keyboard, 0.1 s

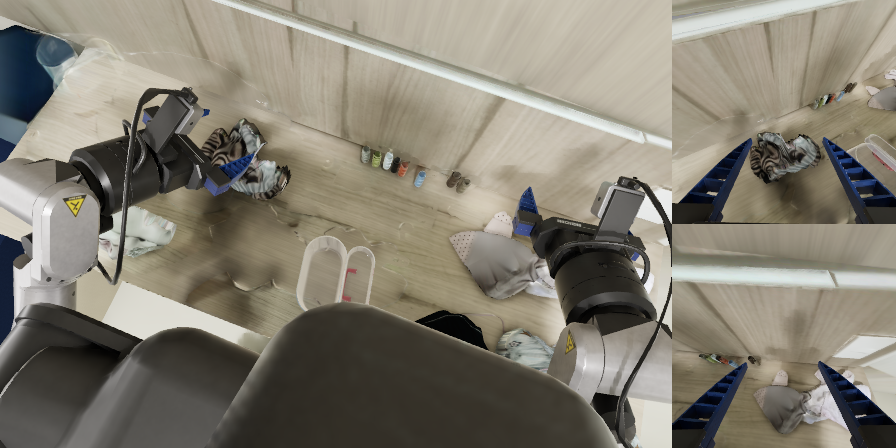R 339 650 203, 18 59 79, 97 1 -23, 102. L -177 665 318, 57 60 57, 70 1 -71, 102. Camera 906, 0 97 26, 100 0 0

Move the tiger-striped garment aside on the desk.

L> d12 f3 s2 k1 e6 j2
